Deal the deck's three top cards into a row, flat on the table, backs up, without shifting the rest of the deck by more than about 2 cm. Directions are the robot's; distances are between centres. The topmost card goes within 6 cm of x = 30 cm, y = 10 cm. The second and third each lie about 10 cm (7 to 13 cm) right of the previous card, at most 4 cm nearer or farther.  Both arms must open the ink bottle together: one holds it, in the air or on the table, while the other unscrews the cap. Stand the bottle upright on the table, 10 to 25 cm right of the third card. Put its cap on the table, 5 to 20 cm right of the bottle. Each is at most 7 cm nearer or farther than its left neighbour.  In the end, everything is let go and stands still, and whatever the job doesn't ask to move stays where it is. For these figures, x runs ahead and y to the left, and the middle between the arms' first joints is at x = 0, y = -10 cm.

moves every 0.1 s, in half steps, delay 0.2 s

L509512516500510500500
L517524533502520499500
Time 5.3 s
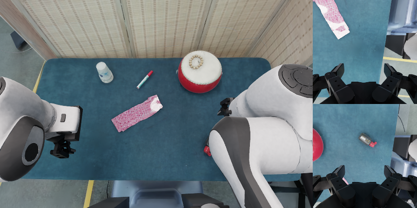C566 R553641289499600504502504400085e556561168 L426644282499600498506498400085e432559166

L528560555502528499492
L533584564502532499492
L533604567502536499490
L531606565503538497500
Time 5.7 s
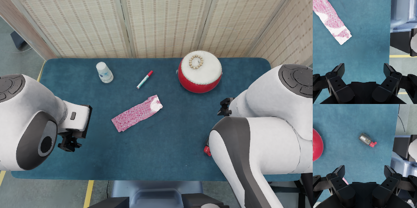C566 R553641289499600504502504400085e556561168 L431654291499600499486499401077e430555177

L529604562503540497493
L530606561503540497500
L530608561503542497494
L529610559503542497500
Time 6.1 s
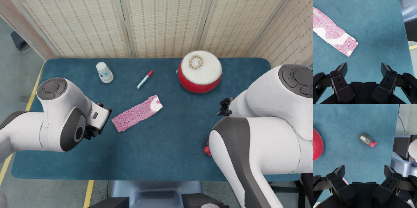C566 R553641289499600504502504400085e556561168 L438676303500600501458501409069e430552202

L524608553503540497500
L524604550503538497500
L521586540503536497500
L517572533502534496500
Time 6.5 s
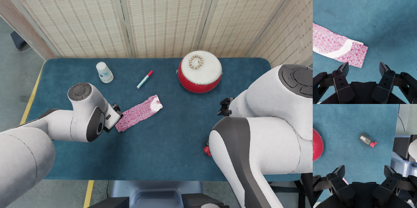C566 R553641289499600504502504400085e556561168 L443699313502600502432503426066e433557226

L508544519502528496500
L502530512502524499500
L501514504502514499500
L504504502
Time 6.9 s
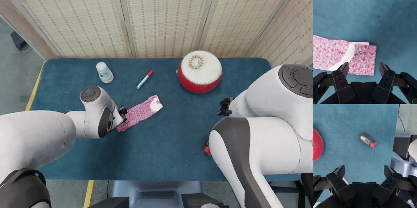C566 R553641289499600504502504400085e556561168 L445710318504600503418505443066e434562239

hold
hold
hold
hold
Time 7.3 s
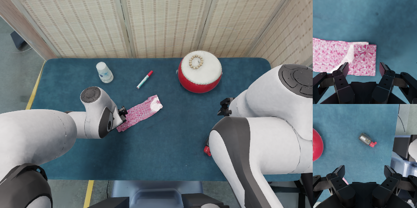C566 R553641289499600504502504400085e556561168 L445711318505600503417506444066e434563241

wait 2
L500506500
L500512500
L500518500500498500500
L498520501
L500516503
L500514503
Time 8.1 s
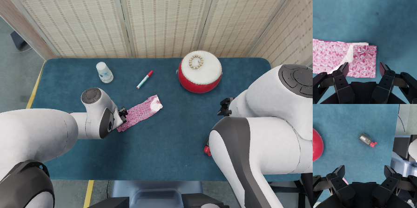C566 R553641289499600504502504400085e556561168 L445713317505600503418506444066e434564242

L501514502
L500516500
L500516500
L500514503
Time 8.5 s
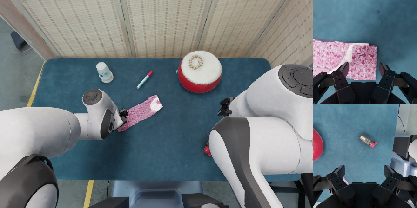C566 R553641289499600504502504400085e556561168 L445716317505600503418506444066e434565245

L500510503
L500508503
L500508500
L500510500
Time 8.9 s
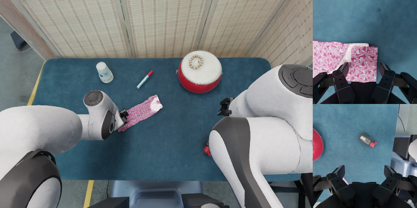C566 R553641289499600504502504400085e556561168 L445718318505600503418506444066e434566246

L501510502
L500510503
L500510503
L500500500
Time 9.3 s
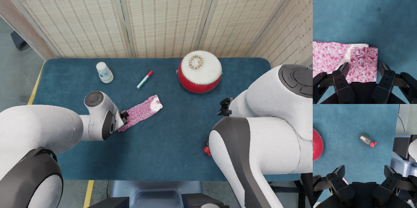C566 R553641289499600504502504400085e556561168 L445719318505600503418506444066e434567247

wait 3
L500500500500500500474
L502500499500500500474
L500500497500500500476
L495504494498500501486
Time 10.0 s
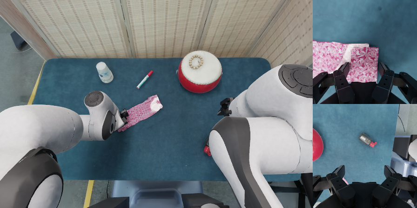C566 R553641289499600504502504400085e556561168 L446718318505600504417506444053e434567247

L496488495498500501488
L496472495498500501488
L496474495498500501488
L499486498
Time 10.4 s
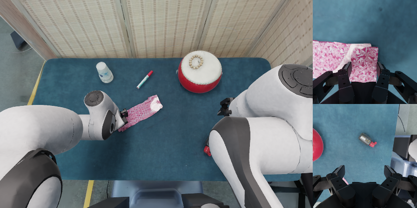C566 R553641289499600504502504400085e556561168 L446716318505600503417506444052e434566246

L499504498
L498504501
hold
L496494483500510500490
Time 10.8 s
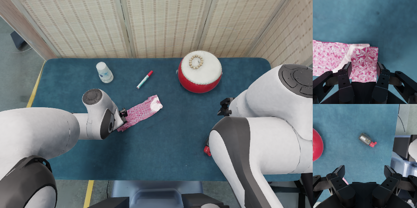C566 R553641289499600504502504400085e556561168 L446714317505600502417506444052e434564243

L492486462501520502490
L485478424501526502490
L482476398500530503490
L480488381498534501490
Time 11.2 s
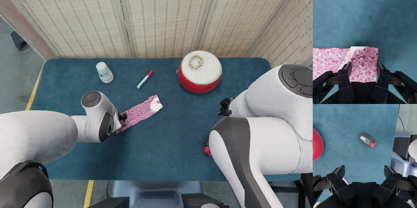C566 R553641289499600504502504400085e556561168 L444712311504600502411505455052e433562238

L480496383501536502490
L480510396501534502490
L483518405501532502490
L488528437501528502490
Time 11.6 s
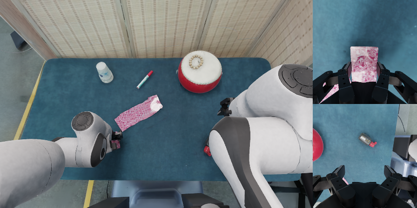C566 R553641289499600504502504400085e556561168 L440712287503600500402503479052e432556227

L492534460501526502490
L497528484500516500490
L497518497
L497504503
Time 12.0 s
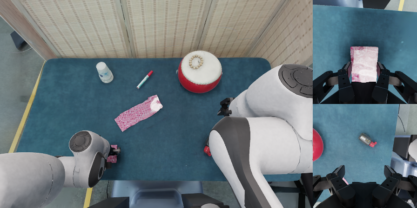C566 R553641289499600504502504400085e556561168 L439718276502600500400502496052e432556226

hold
hold
hold
L502500499500500500514
L500498500500500500514
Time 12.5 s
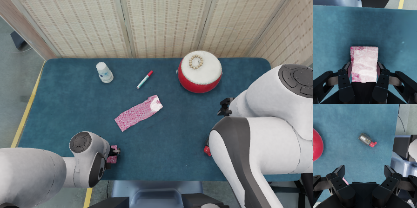C566 R553641289499600504502504400085e556561168 L438718277502600500400502496052e432557229

L503480510500492500514
L505464522500484500506
L513452559500478500500
L521458587500474500500
